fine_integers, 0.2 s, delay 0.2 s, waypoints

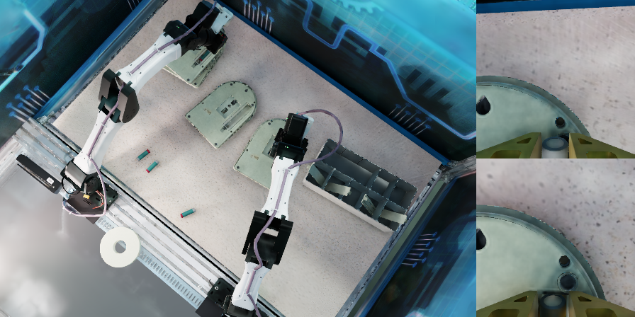R 509 -126 47, 44 8 -89, 19 -98 1, 13. L 633 271 93, 59 -3 -81, -5 -100 0, 13. Camera 138 -195 1281, 17 13 -98, 62 -79 0
50931,-12644,4732,-30062,-2852,-7175,1327,63275,27101,9254,29725,-816,9753,1322

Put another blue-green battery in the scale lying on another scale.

49102,-13116,3538,-30495,-3039,-5939,0,61995,27192,8495,29966,-736,9184,0
